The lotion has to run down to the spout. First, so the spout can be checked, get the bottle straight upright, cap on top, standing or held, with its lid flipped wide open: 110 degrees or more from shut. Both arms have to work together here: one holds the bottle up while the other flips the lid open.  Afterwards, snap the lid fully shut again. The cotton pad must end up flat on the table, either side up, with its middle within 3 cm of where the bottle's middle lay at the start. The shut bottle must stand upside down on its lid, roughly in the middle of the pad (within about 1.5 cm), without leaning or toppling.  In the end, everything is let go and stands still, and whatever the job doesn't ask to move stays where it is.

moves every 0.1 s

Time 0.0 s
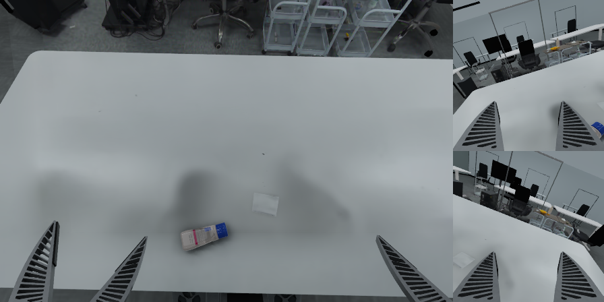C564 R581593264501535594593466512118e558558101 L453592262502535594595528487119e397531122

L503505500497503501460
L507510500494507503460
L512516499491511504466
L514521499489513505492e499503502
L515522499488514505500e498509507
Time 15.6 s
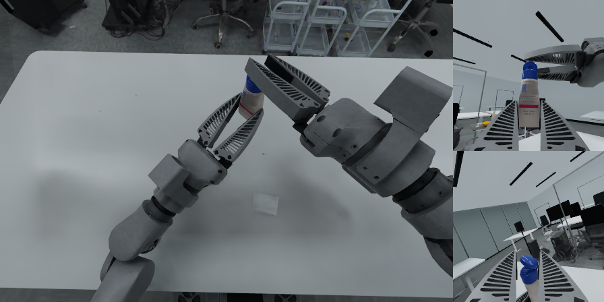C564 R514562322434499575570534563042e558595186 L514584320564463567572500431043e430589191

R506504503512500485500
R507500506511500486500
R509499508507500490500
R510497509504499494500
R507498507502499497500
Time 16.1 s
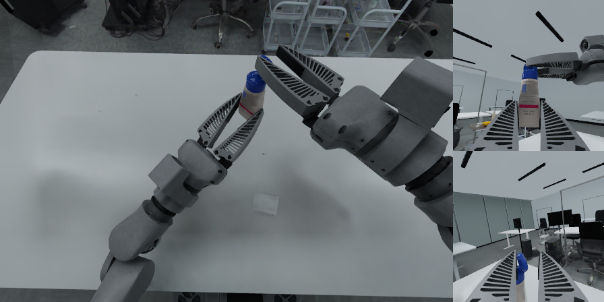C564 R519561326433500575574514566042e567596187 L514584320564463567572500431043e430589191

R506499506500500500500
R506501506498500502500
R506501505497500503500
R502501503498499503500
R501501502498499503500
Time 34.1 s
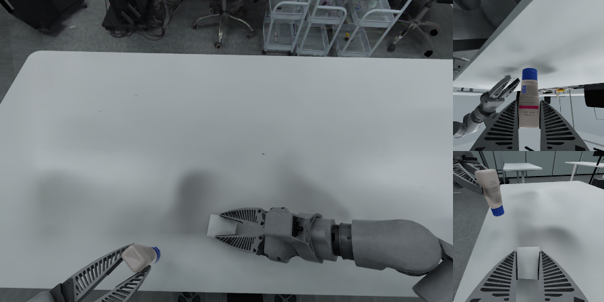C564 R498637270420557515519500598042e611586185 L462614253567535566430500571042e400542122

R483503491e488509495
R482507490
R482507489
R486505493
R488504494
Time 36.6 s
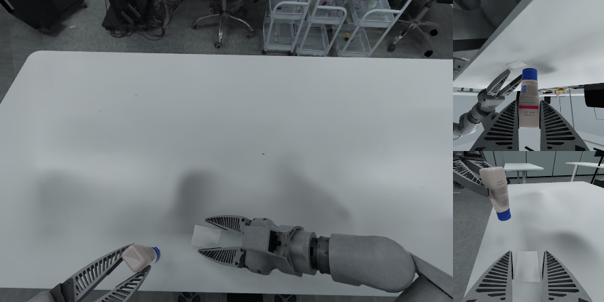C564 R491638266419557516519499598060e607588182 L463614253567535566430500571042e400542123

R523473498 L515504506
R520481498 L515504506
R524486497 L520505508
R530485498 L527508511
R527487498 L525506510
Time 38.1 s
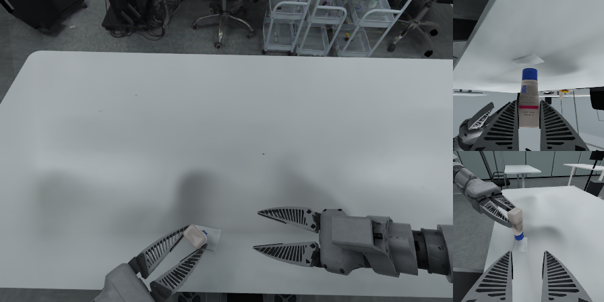C564 R519621267420558516519500598060e623577177 L487621263567535566430501571042e400556134

R505497498 L506501503
R504497499 L505501502
R504496499 L504501502
R505496499 L504502502
R505497499 L504502502
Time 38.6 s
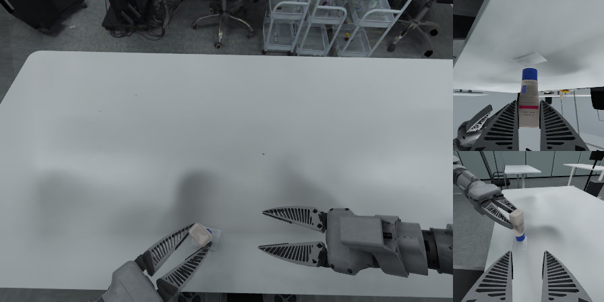C564 R522620267420558516519500598060e624576177 L490622264567534566430501571042e400557136

R502498499 L502501501
R500498499
R500498498
R500498498
R500498499
R499498499
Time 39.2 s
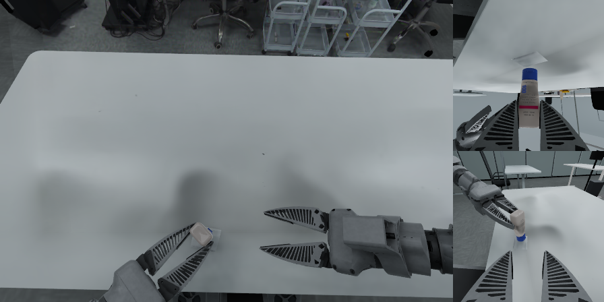C564 R522620267420557515519500598060e624575176 L490622264567535566430500571042e400557136

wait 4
L500502500
L501504499
L501506499
L500503501
L500502501
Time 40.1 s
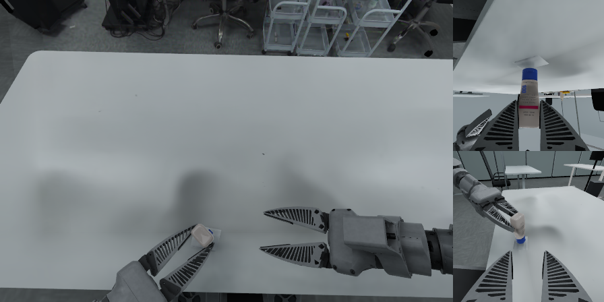C564 R522619267419557515519500598060e624575176 L491624263567535565430500572042e400558136

L501503500
L500504500
L500503501
L500503500
L500502500
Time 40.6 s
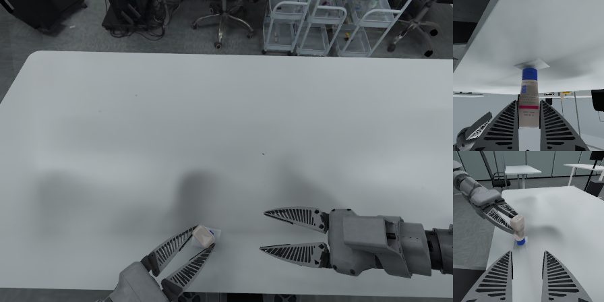C564 R522619267420557515519500598060e624575176 L491626263567535565430500571042e400559137

L500502501e497497504
L500502501e496497505
hold
L500501500
L500501501
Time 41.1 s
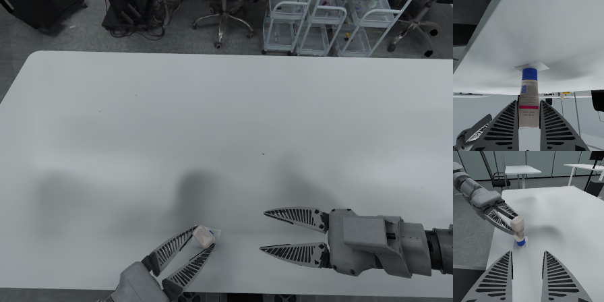C564 R522619267420557515519500598060e624575176 L491627263567535566430500571042e400558138

L500501501
L500502501
L500502500
L500503500
L499504500
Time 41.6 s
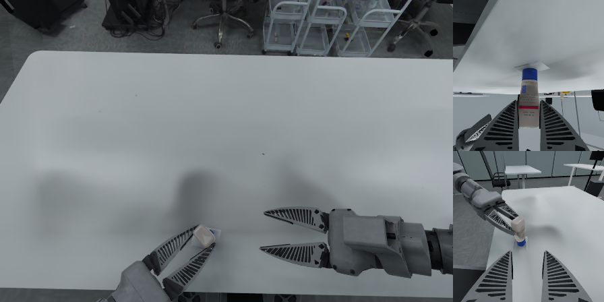C564 R522619267420557515519500598060e624575176 L491627264567534566430500571042e400559138

L500500500
hold
hold
hold
L499501500500500500529
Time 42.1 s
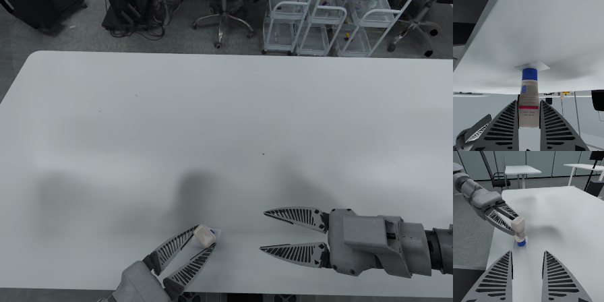C564 R522619267420557515519500598060e624575176 L491627264567535566430500571042e400559138

L499501500500500500529
L500500500500500500527
L500500500500500500505
hold
hold
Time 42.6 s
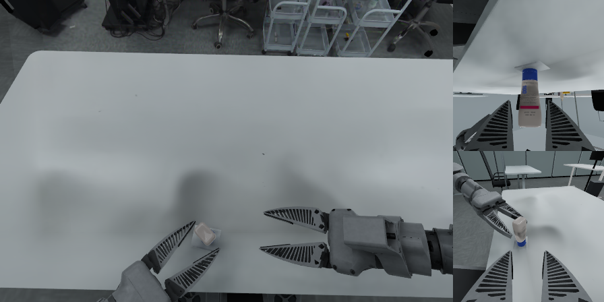C564 R522619267420557515519500598060e624575176 L491627264567535566430500571069e400558138

hold
L496498496
L492496492
L489493486
L487491482
L483486477
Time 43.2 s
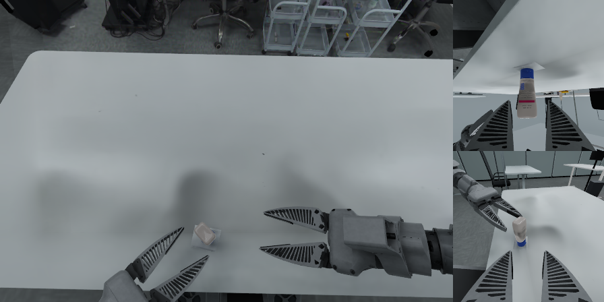C564 R522619267420557515519500598060e624575176 L484624259567535566430499571069e399552133

L480482473
L479480470
L478480468
L488488479
L498498490
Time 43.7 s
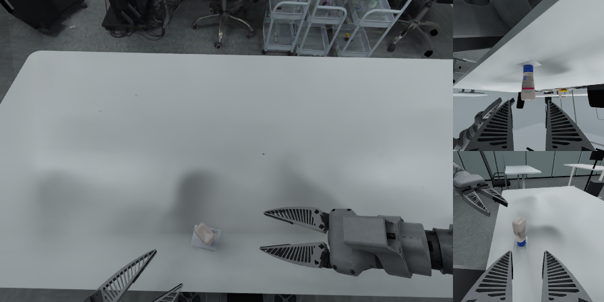C564 R522619267420557515519500598060e624575176 L475616248567535566430500571069e400540122

L501499498
L501498499
hold
hold
hold
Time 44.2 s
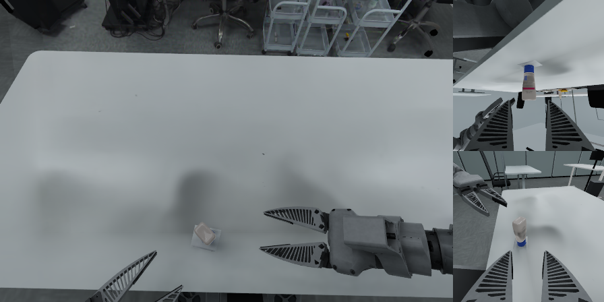C564 R522619267419557515519500598060e624575177 L475616248567535566430500571069e400539122

hold
hold
hold
hold
hold
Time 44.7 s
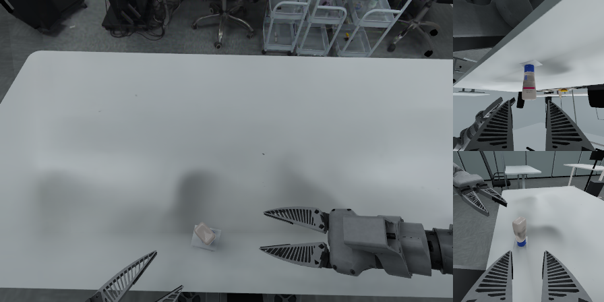C564 R522619267419557515519500598060e624575177 L475615248567535566430500571069e400539122

hold
hold
hold
hold
hold
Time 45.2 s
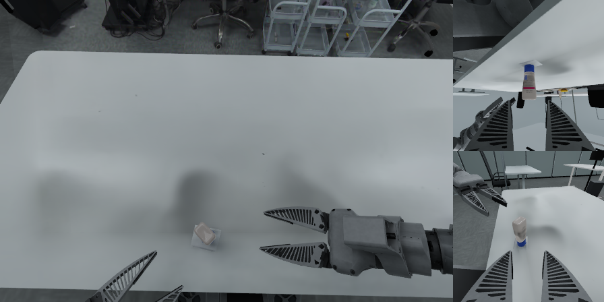C564 R522619267419557515519500598060e624575177 L475615248567535566430500571069e400539122

done
